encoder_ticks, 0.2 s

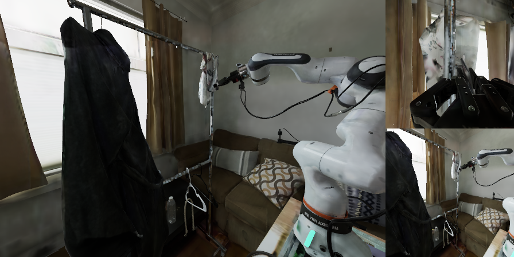R joints 62 -41 -57 -111 4 147 -42, 623 -70 985, 79 48 -38, -52 85 0, 18. Camera -32 646 862, 78 -60 -19, -61 -79 0
2751,1579,1401,785,2098,3724,1575,18

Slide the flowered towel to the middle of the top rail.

2748,1585,1410,794,2098,3716,1585,0
